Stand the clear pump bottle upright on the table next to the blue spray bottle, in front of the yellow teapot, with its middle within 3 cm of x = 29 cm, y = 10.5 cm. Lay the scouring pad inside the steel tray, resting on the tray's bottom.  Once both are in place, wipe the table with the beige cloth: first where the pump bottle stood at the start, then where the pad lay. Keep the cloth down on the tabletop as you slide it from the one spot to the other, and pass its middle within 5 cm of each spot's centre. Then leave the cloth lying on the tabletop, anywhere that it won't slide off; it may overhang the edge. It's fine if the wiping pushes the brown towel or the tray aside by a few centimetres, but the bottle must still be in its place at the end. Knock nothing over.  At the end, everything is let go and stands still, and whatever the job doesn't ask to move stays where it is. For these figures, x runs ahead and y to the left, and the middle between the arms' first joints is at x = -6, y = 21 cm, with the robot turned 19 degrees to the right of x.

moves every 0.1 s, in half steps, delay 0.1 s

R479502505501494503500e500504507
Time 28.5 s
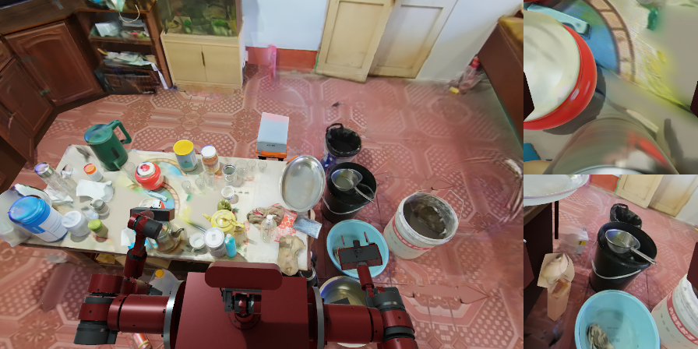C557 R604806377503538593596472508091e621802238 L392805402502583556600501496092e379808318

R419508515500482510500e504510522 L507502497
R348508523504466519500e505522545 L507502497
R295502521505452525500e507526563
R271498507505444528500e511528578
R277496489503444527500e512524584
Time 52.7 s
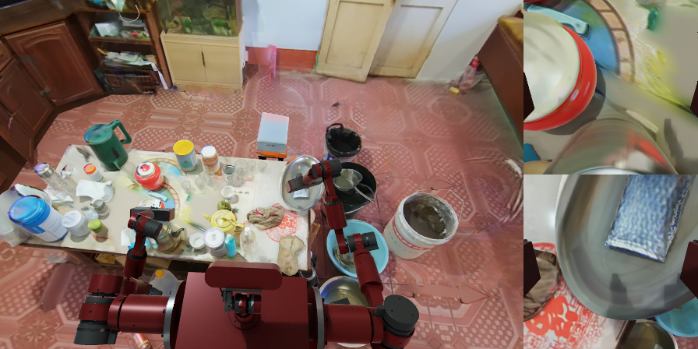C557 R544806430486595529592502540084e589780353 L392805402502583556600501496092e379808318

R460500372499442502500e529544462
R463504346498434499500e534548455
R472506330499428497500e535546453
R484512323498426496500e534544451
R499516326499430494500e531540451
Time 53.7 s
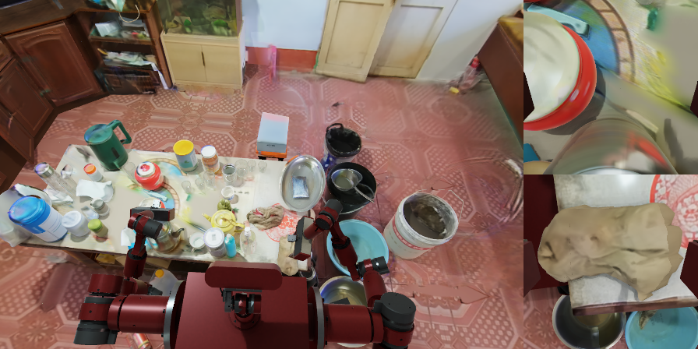C557 R538810363474596504515500599084e602797335 L392805402502583556600501496092e379808318

hold
hold
hold
R499512502500498500486
R498524503502496501486
R498528503
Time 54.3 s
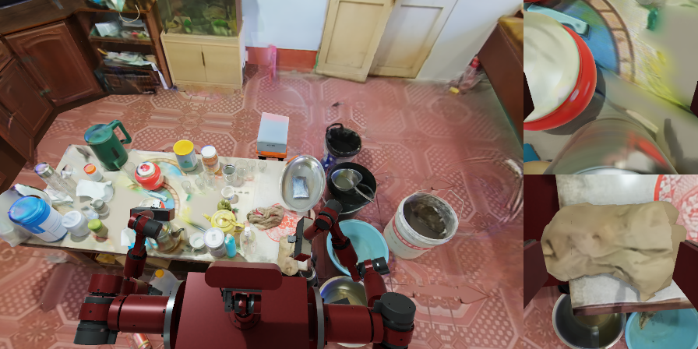C557 R537812363473596504514500599071e603797334 L392805402502583556600501496092e379808318

R498528503500496500500
R498528503
R498526503500498500500
R499524502500496500500
R499518502
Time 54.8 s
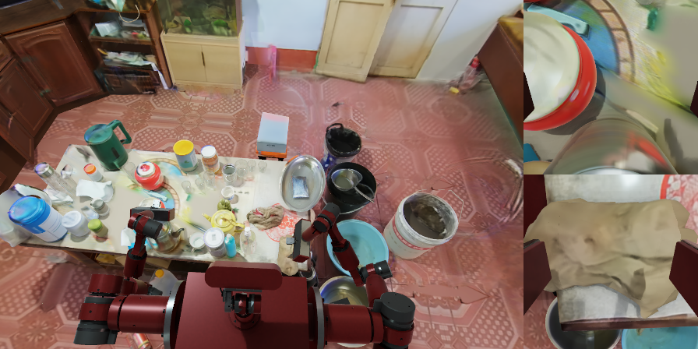C557 R536819364473596503511500599070e605799330 L392805402502583556600501496092e379808318

R497516501
R497518501
R497518501
R497516501
R497512501
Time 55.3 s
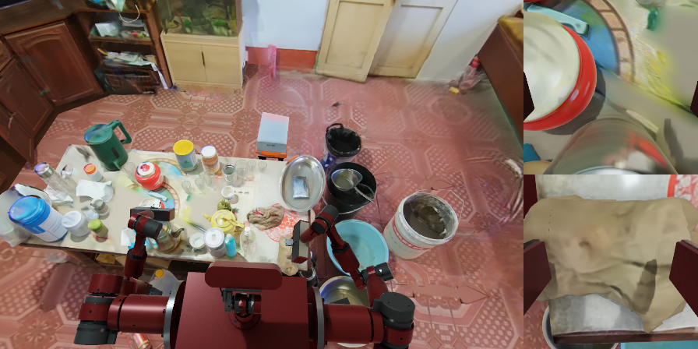C557 R535823364473596503510500599070e606801328 L392805402502583556600501496092e379808318

R497512501
R497512501
R498510499
R498508499
R499508502
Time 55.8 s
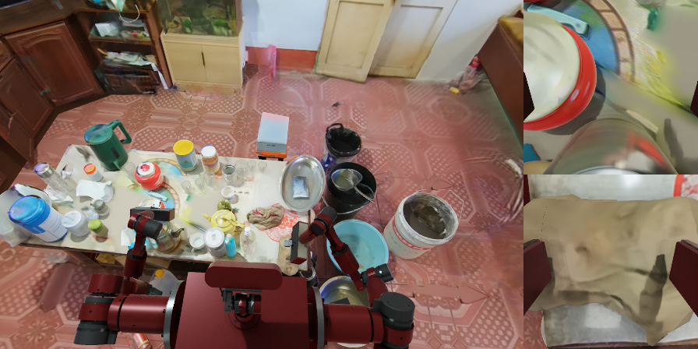C557 R535826364473596503510500599070e606801327 L392805402502583556600501496092e379808318

R499508502
R500508500
R500506500
R497506501
R497506501
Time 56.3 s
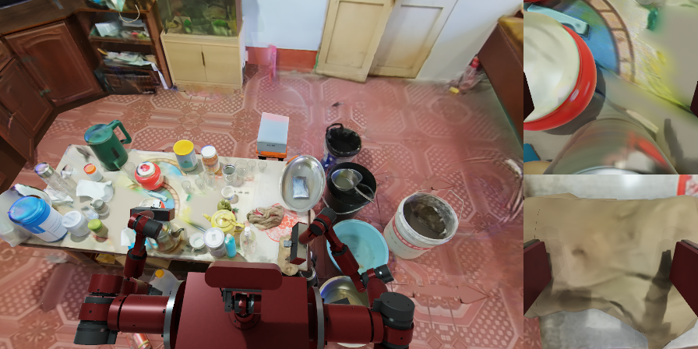C557 R534828364473596503511500599070e606802326 L392805402502583556600501496092e379808318

R500506500
R500506500
R498508499
R498508499
R499506502
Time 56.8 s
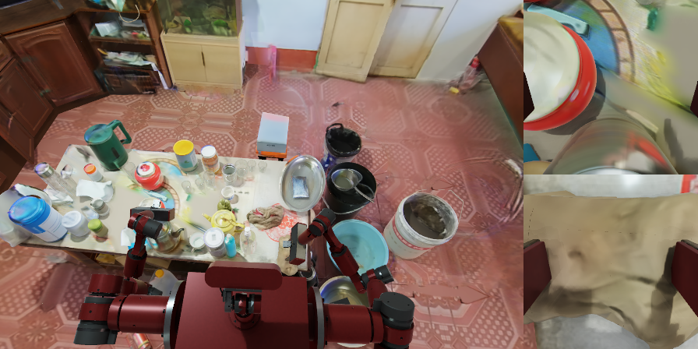C557 R534829364473596503510500599070e606802326 L392805402502583556600501496092e379808318

R499506502
hold
hold
hold
hold
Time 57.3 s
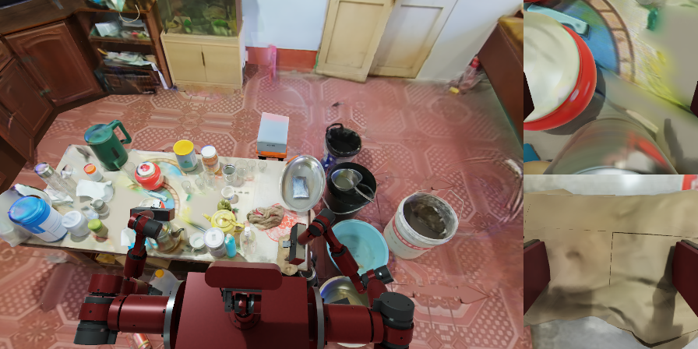C557 R534830365473596503510500599070e606802326 L392805402502583556600501496092e379808318

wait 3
R491502506500496500500
R480504511500494500500
R479504512501494498500
R479502512501492498500
R478502514500492500500
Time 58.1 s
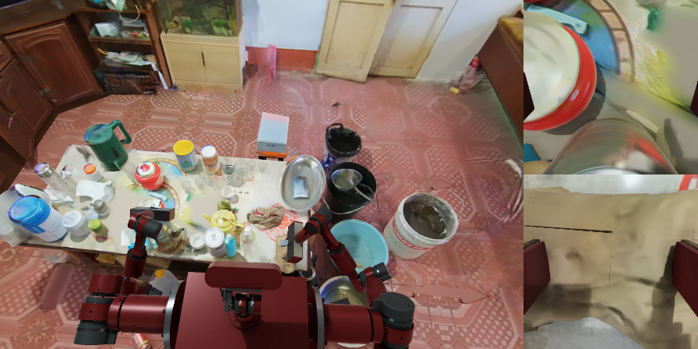C557 R530830367474596502506499600070e604801328 L392805402502583556600501496092e379808318

R475502515500492500500
R475502515500492500500
R476502513500492500500
R476500513500490500500
R475500515500490500500
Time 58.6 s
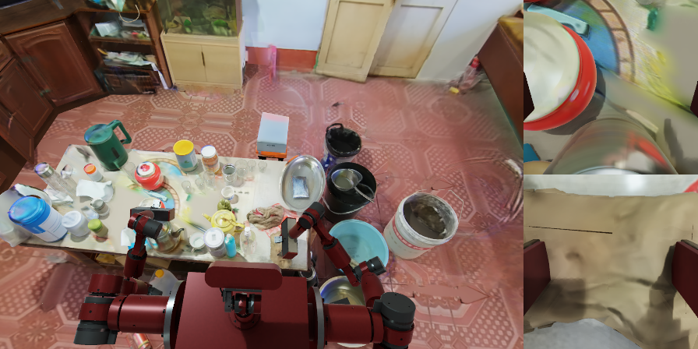C557 R523831371473596500497499600070e599799333 L392805402502583556600501496092e379808318

R475500515500490500500
R484500509500494500500
R485500507500494500500
R479500512500492500500
R475500515500490500500
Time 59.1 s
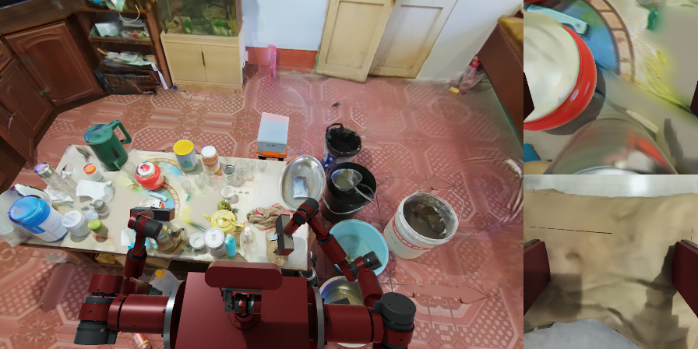C557 R518831375473596498490499599070e595796337 L392805402502583556600501496092e379808318

R478500511500490500500
R476500513500492500500
R475500515500490500500
R479500512500492500500
R482500512500494500500
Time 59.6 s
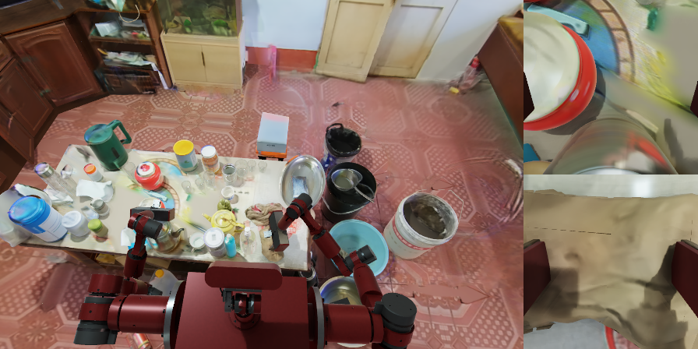C557 R512831378473596496482499598070e591793341 L392805402502583556600501496092e379808318

R482500509500492500500
R500500510
R520500509
R520502506
R522502508
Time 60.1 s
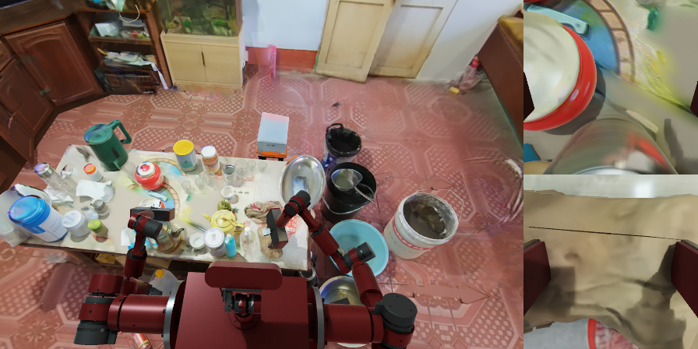C557 R513831380473596495479499598070e591792342 L392805402502583556600501496092e379808318

R523500509
R528500509
R526500508
R526500508
R528502509e511504495
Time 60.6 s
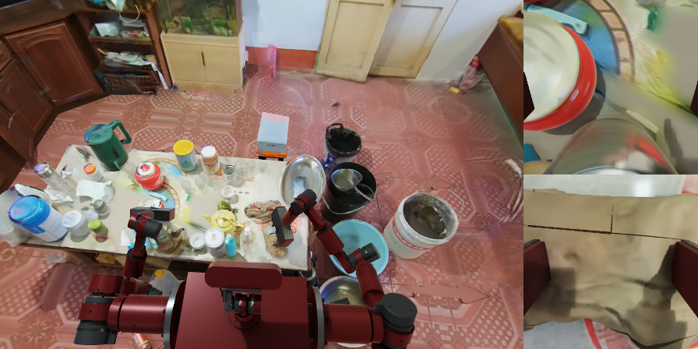C557 R519831382473596495479499598070e595792342 L392805402502583556600501496092e379808318

R528502509e509504494
R524502507
R526500508
R528500509
R529500510
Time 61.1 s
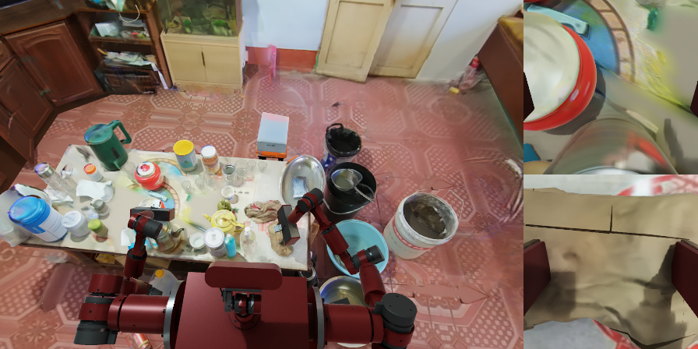C557 R526831385473596495479499598070e599793341 L392805402502583556600501496092e379808318

R525500510
R523502509
R526500511
R526500511
R525502510
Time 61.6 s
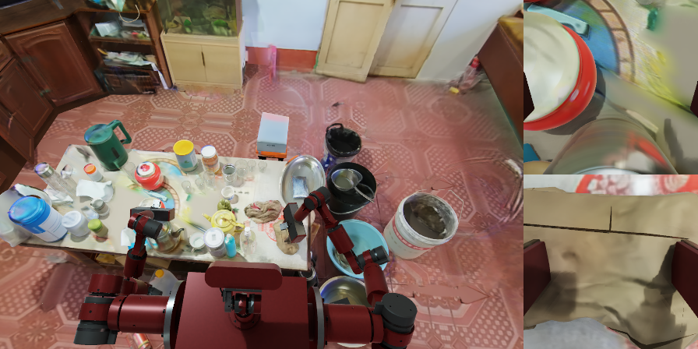C557 R533831388473596495479499598070e604792341 L392805402502583556600501496092e379808318

R524500512
R525500513
R528500512
R526500511
R524502512
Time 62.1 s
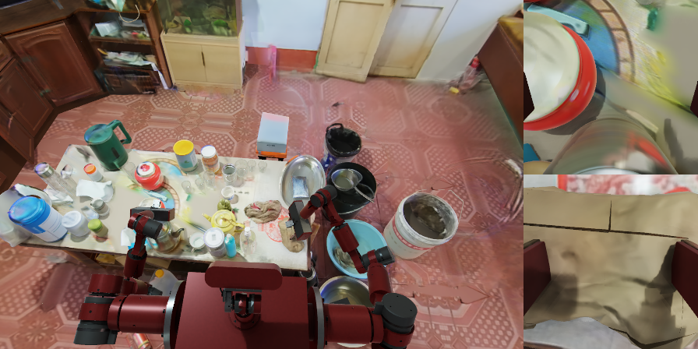C557 R539831390473596495479499598070e607791341 L392805402502583556600501496092e379808318

R524502512e504500498
R527500514e507500497
R523502509
R523500509
R524500512
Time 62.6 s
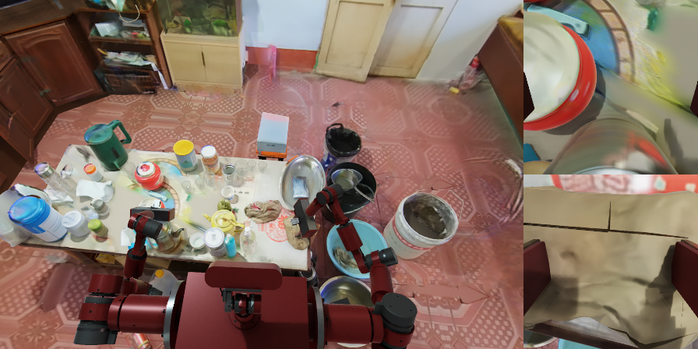C557 R545831393473596496479499598070e610790341 L392805402502583556600501496092e379808318

R520500509
R517500507
R517500507
R499500504
R479500502
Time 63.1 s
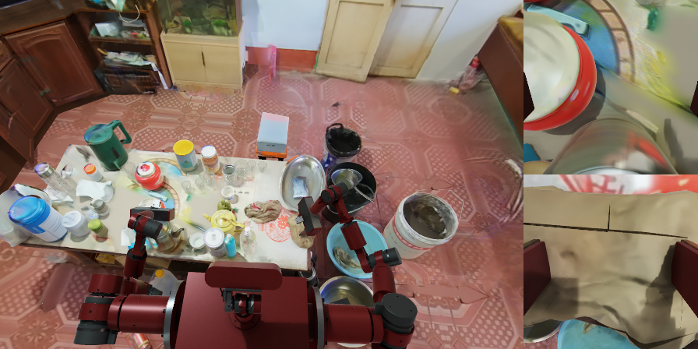C557 R549831395474596495479499598070e611790342 L392805402502583556600501496092e379808318

R484502501
R484500499
R477500498e473506501
R477500498e470506501
R478502497
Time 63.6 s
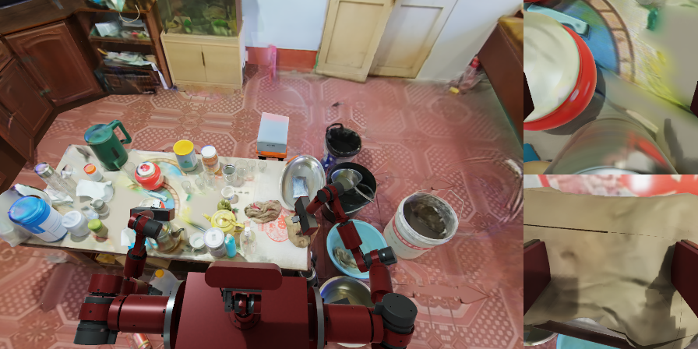C557 R544831396473596496479499598070e608790342 L392805402502583556600501496092e379808318

R488496499
R496492499
R500468500
R500446500
R509426504
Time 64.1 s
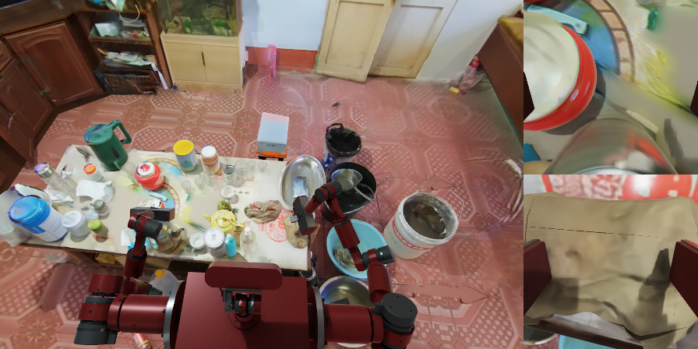C557 R543825395474596495479499598070e606788344 L392805402502583556600501496092e379808318

R518414505
R521414505
R521418505e491470528
R512456504e488486514
R503490502
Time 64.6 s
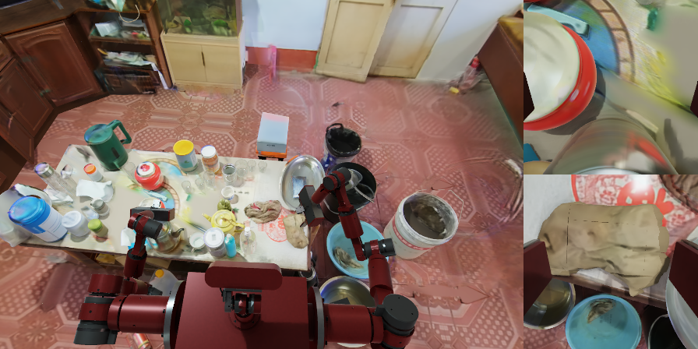C557 R547805396474596495479499598070e606782351 L392805402502583556600501496092e379808318

hold
hold
hold
hold
hold
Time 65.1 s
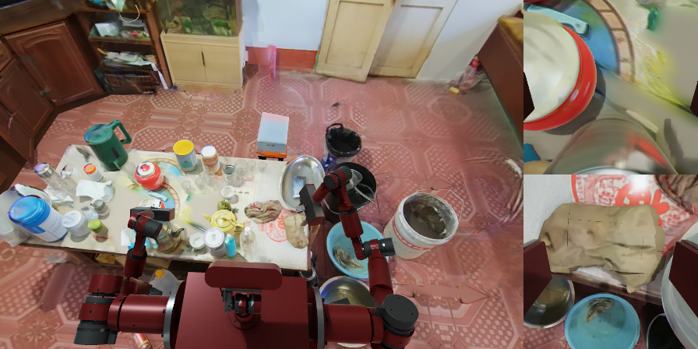C557 R547805396474596495479499598070e605781351 L392805402502583556600501496092e379808318

hold
hold
hold
hold
hold
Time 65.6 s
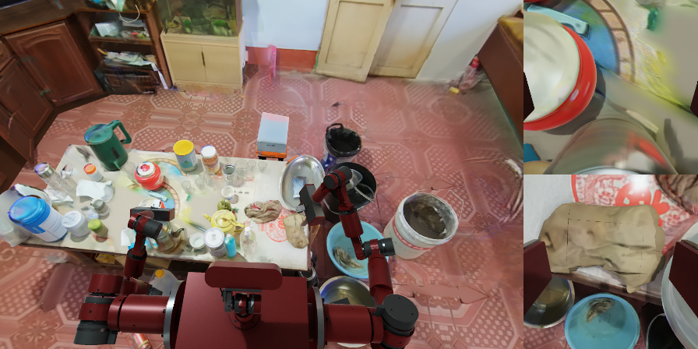C557 R547805396474596495479499598070e605781351 L392805402502583556600501496092e379808318

hold
hold
hold
hold
hold
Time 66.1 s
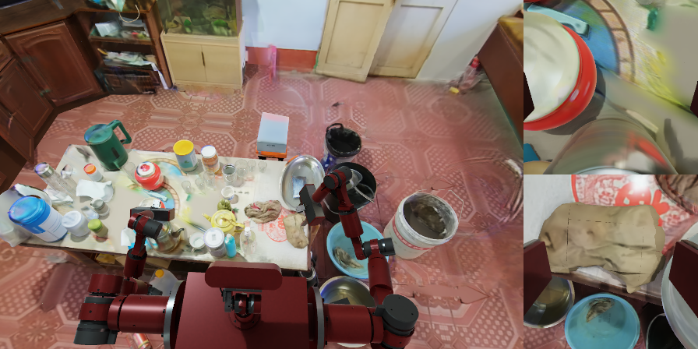C557 R547805396474596495479499598070e605781351 L392805402502583556600501496092e379808318

done
